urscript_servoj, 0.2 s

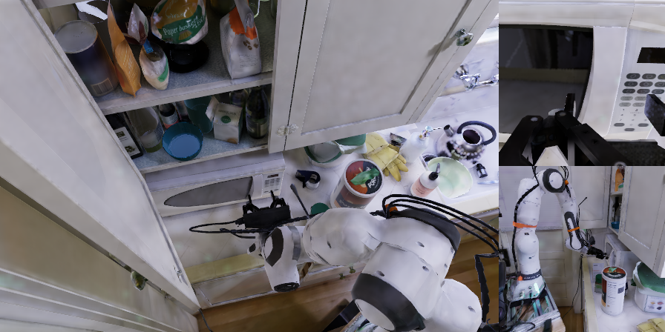R joints 3 13 7 -146 -135 125 -17, 562 -26 175, 82 -44 -36, -47 -88 1, 67. Camera 223 304 1314, 35 -29 -89, -64 -77 0
servoj([0.0486, 0.2283, 0.1155, -2.5549, -2.3590, 2.1768, -0.2959])
rq_move(51)

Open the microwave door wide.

servoj([0.0511, 0.2867, 0.0987, -2.4883, -2.3770, 2.1641, -0.2812])
